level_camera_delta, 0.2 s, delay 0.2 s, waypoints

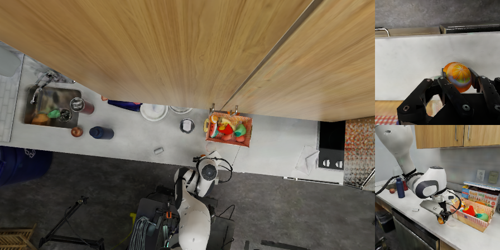R 89 1302 -87, 1 99 11, -99 -1 14, 46. Camera 1357, -1 100 9, 100 1 0

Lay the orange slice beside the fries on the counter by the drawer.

R500500500500500500524
